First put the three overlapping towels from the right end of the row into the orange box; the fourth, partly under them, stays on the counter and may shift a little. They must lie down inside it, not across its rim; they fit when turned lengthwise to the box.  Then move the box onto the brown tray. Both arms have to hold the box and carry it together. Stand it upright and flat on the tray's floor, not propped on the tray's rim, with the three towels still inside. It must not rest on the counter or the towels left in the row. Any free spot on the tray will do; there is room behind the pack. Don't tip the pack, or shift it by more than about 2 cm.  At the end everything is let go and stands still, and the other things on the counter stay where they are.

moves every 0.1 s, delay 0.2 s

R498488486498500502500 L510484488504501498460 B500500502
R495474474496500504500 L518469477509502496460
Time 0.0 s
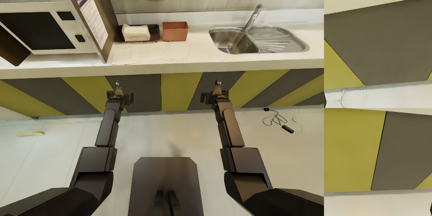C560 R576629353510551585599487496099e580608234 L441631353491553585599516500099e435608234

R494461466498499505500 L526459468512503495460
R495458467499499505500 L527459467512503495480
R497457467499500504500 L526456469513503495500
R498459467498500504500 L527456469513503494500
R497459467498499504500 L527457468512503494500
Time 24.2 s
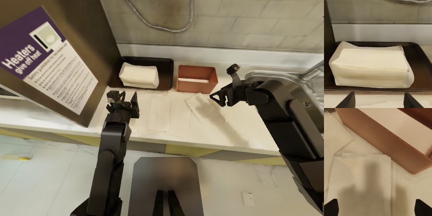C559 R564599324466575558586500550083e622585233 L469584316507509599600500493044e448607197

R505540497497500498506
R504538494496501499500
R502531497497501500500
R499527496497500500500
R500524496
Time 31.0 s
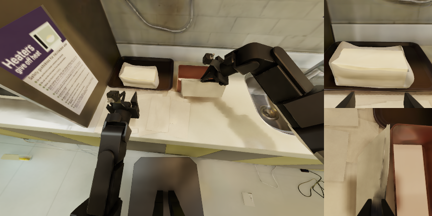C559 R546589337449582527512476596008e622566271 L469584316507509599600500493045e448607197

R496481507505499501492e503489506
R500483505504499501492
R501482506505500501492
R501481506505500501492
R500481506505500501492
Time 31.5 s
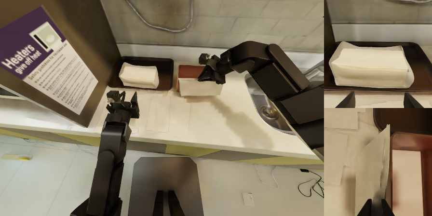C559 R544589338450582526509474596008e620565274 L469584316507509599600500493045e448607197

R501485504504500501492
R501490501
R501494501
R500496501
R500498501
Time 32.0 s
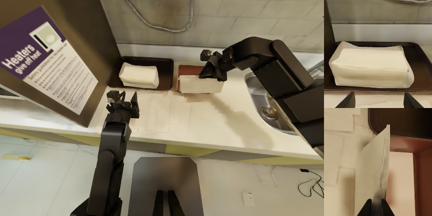C559 R544585339449581529509471595008e621564274 L469584316507509599600500493045e448607197

hold
hold
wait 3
L512508494494504502505
L523516487489507504505
L523512486491507504500
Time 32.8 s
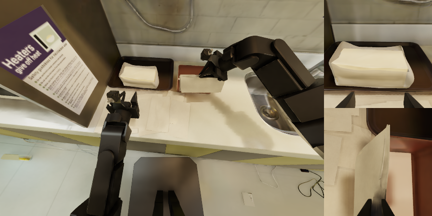C559 R544585339449581530509470595008e621564275 L470586316508513599600500492046e448607197

R502500515501499500492 L523512484491508503500
R503500530503499500492 L524514484490508504500e492498497
R505501534502501500492 L522513485491508504500
R499506532501499502492 L523514484491508504500
R500510534502499501492 L525515483489508505500
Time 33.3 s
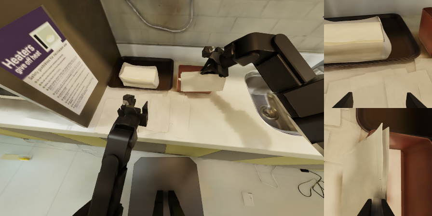C559 R546584346450580533507466594008e620562277 L480593310518529594598504480049e447607196

R501509532 L524514484490508503500
R501511530500500501492 L524512485491508502500
R501517532502498501492 L526515483489508504500
R499516527 L525513485491507503500
R498517523500500502492 L526513486490507502500e503502507
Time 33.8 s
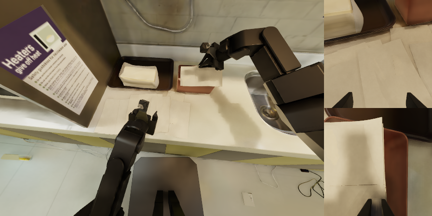C559 R548588361450579536503460592008e613562284 L491601303527548584594507466049e446607197

R500519524502499500492e492488513 L528518484488509503500e503503510
R497518517e494488512 L525514488491509503500
R499523508500499498492 L522516491490508504500
R498525503 L523518490489508503500
R496524497499499499492 L523514492492507501500
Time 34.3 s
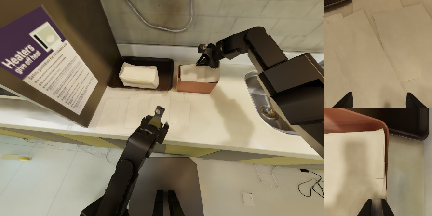C559 R549594372448576539503456590008e609559290 L501609295533564569588505453049e448607199

R497526496499500499492 L516515496496504501500e500502508
R497530494499500500492 L511515498e496501506
R497531492 L508516498498502501500
R498527491497499499492 L502512498
R498521494 L501510499
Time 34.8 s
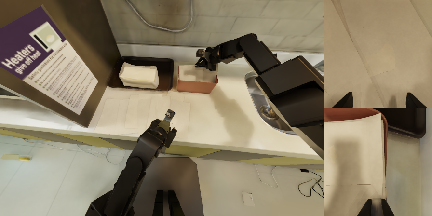C559 R549601374447574542503452588008e608560289 L510617291537572560584502446049e449608202

R499518495499500499492 L501509500
R499520494 L501511499
R498521493 L500511498
R497519494 L500511498
R498519495499500500492 L499511498e492499502
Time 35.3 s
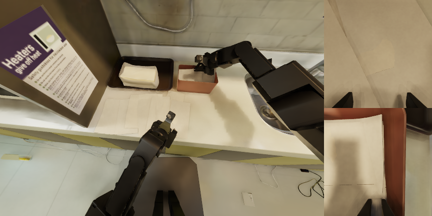C559 R549606374448574543503451587008e608561288 L510620292537571559584502446049e448608202

R498518494 L499510497e492499502
R498517492 L500507497
R498512494 L501505498
R498510495 L501504499
R498510495 L501504498
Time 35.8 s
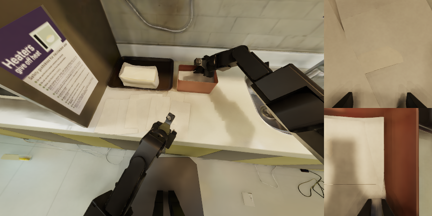C559 R549608374447573544503450587008e608562288 L510622292536572560584502446049e446608202

R498510495 L501504499
R499509496 L501504499
R499506498 L500503499
R498502499 L500503499
R498501500 L500503499
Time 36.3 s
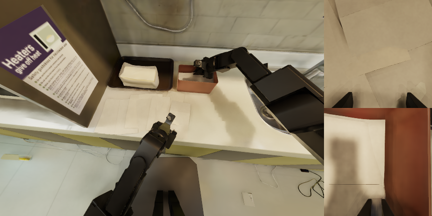C559 R549611373448574542503452588008e608563288 L510622292536572559584502446049e446608202

R498500499 L500503499
L500503499
L500502499
L500502499
L500502499
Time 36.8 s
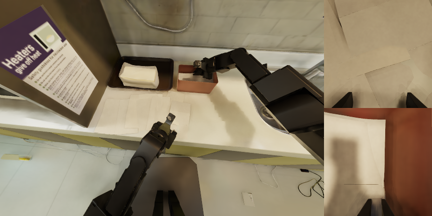C559 R549611372448574542503452588008e608563287 L510623291536572559584502446049e446608202

L500502499
L500502499
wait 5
R500498498500500500520 L500500500
R499496496500500500520 L501499501
R498483493496506502517 L503499502500499500500
R500472494493511503500 L505499503
R499472499496509503500 L506499503
R496477499497507503500 L507499503500498499500
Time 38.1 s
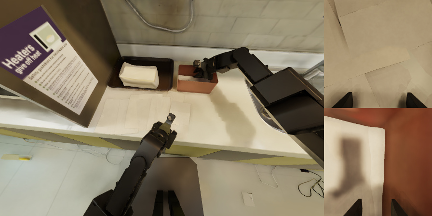C559 R549607370451577541511459590026e608565286 L510623292536572559584503446049e447608203

R497482496496507503500 L507499503
R499483496496506503500 L507499502e504501505
R499485498497505503500 L505499502e501501506
R499487500498504502500 L505499502
R500490498499505502500 L503499502
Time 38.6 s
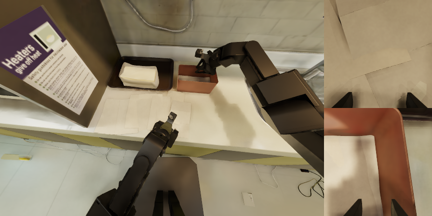C559 R549599368453579541523467591026e607569284 L512623293535572560585503448049e448609204

R501491497499507503500 L504499502500499500500
R502492496499508503500 L505499503
R504492497499508502500 L506499502
R502492498500505502500 L505499502e501501506
R501494499 L504499502e500501506
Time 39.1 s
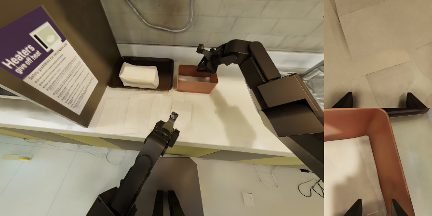C559 R550597367456579543535471589026e607571282 L513623293534572560585503448049e448609205

R501496499 L504499501
R501497500
R502497500
R502498500
R501498500
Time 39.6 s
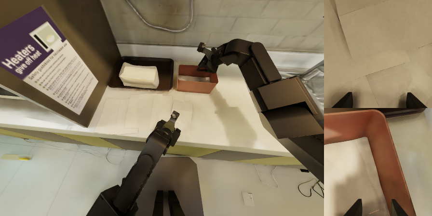C559 R550596367456578544537471588026e607572281 L514623294534572560586503448049e449609206

hold
hold
hold
R506500498500508502519 L500484501500499499495
R510500496500515504519 L500469501500499499495
R505501493500509503512 L501469503
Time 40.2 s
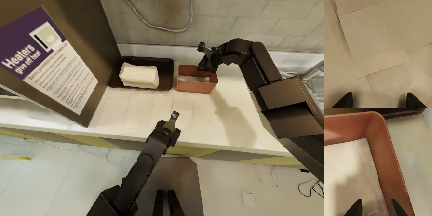C559 R550595367457578546540471587029e607573280 L514623294534573560586503448049e449610207

R504499494500508503500 L504461518505497496500
R508496497501513504500 L502459528505495497500e513505533
R507497496501511504500 L502458530506495497500e511505535
R505501493500510503500 L502463532506496497500
R508498497500512503500 L503469533504495497500
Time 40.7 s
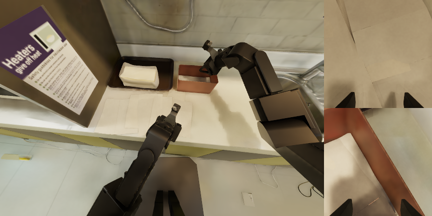C559 R556595365463575554561476575044e607580273 L513613299530575559587504451044e454611215

R504497496501511503500 L502469538504493497500
R503500496501511503500 L499472540503492497500
R503499495501512504500 L499474538503493498500e509496543
R504499495500511504500 L499474538503493498500e504495545
R504498496500511504500 L500473538504495499500
